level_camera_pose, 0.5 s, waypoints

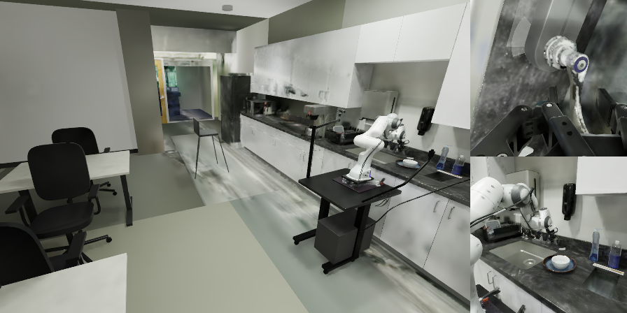R 1913 833 2473, 42 88 22, 65 -46 61, 46. Camera 895, 0 35 94, 100 0 0
R978708868542588522565454561046

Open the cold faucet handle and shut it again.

R978708868541588522565454561003
